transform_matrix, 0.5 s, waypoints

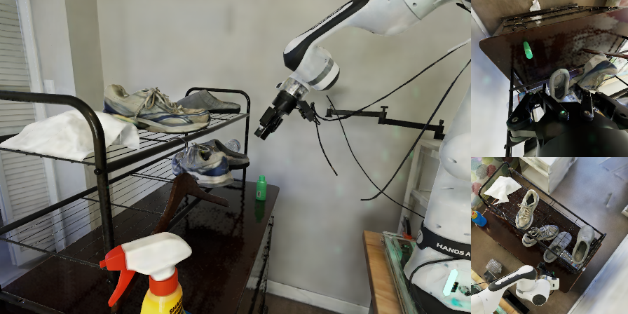R 523 -196 261, 48 27 -83, 5 94 33, 65. Camera 293 682 443, 33 -90 -28, -93 -35 5
matrix: -0.875 0.047 0.483 0.523 0.197 0.944 0.265 -0.196 -0.443 0.327 -0.835 0.261; gripper: 0.065

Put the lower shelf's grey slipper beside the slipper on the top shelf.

matrix: -0.794 -0.005 0.608 0.585 0.040 0.997 0.060 -0.124 -0.607 0.072 -0.792 0.263; gripper: 0.051
